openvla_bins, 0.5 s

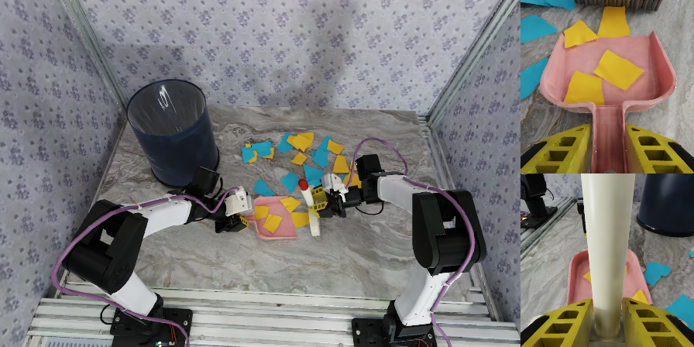R 144 84 877, -95 19 26, -2 -84 54, 23. L -45 132 917, 72 29 64, 15 83 -54, 25. Camera 884, -1 -55 -84

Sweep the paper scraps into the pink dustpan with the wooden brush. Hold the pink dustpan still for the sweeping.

114 127 129 128 118 113 0 127 129 129 125 125 128 0
